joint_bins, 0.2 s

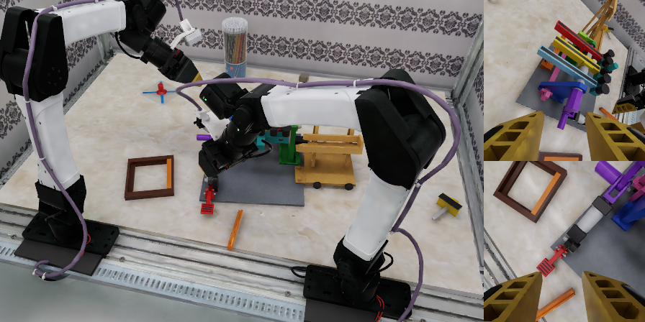R joints 61 87 61 -37 -1 9, 171 15 119, 21 41 -89, 80 -59 -9, 39. L joints -8 99 85 -56 49 30, 349 113 205, 8 -77 -63, -77 -45 45, 40. Camera -433 -181 755, 69 17 -70, 23 -97 -1

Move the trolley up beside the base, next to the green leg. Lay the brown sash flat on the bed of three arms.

138 148 151 111 138 163 108 128 128 127 128 128 127 111
